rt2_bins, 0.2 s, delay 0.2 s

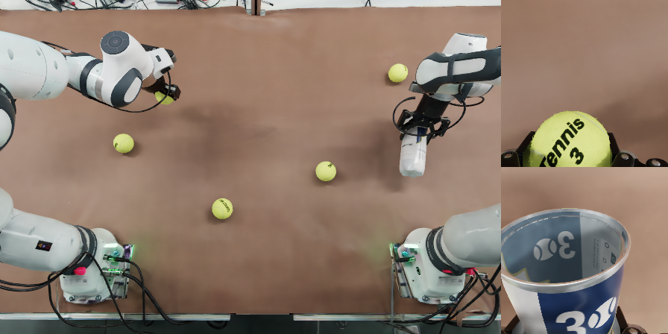R 351 -522 85, -47 8 -88, -22 -97 3, 74. L 517 323 103, 19 -7 -98, -27 -96 2, 64. Camera -72 20 1047, 32 1 -95, 0 -100 -1

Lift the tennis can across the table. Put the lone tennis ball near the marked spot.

0 143 140 128 128 127 108 152 121 108 128 128 128 128 182
